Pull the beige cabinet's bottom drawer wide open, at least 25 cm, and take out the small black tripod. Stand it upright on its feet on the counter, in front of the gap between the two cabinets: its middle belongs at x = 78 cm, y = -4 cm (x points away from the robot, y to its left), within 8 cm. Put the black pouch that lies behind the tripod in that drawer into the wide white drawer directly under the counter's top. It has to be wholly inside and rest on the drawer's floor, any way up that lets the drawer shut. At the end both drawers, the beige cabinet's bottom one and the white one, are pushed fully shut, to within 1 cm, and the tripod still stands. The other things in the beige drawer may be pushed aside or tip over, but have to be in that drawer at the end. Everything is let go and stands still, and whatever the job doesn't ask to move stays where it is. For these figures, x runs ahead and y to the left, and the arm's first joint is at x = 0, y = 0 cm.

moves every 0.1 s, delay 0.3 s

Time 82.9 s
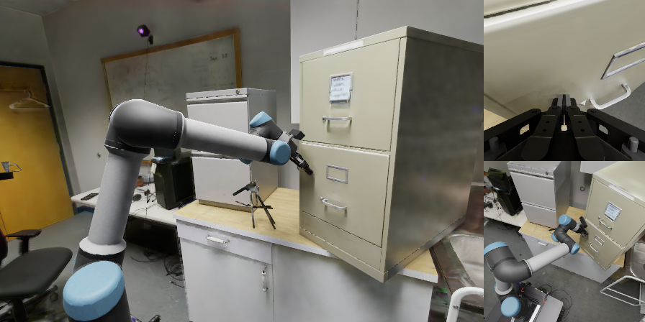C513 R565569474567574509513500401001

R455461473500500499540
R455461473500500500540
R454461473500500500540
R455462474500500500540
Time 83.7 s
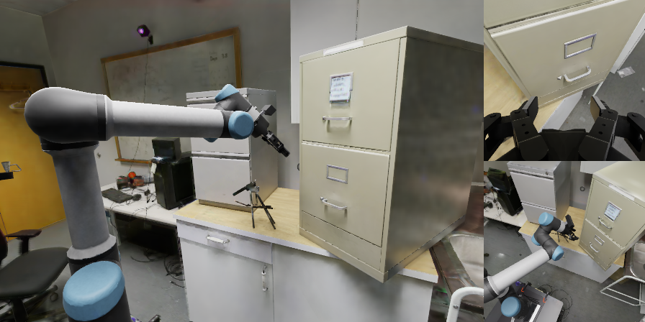C513 R534542455568573509513500401081

hold
hold
hold
hold
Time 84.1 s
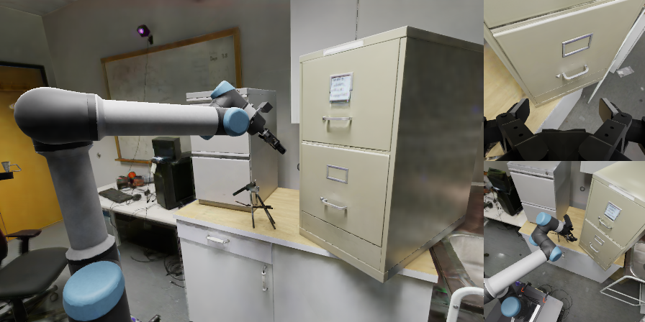C513 R534543455568573509513500401085

hold
hold
hold
hold
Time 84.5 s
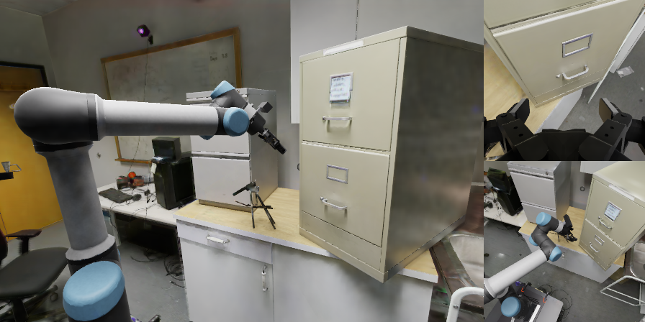C513 R534543455568573509513500401085

hold
hold
hold
hold
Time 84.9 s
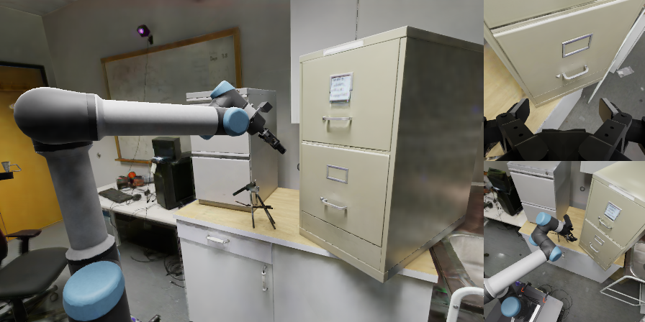C513 R534543455568573509513500401085

done
